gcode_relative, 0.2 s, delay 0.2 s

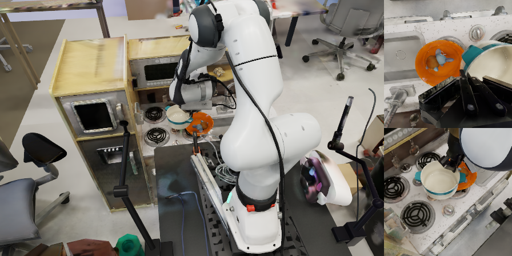R 554 142 213, 12 6 -99, 1 100 6, 4. Camera -404 236 1169, 67 -7 -74, -10 -99 0

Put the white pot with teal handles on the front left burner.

G91 G1 X-2.2 Y21.3 Z-1.1 A0.1 B-0.1 C-0.6 S0.4
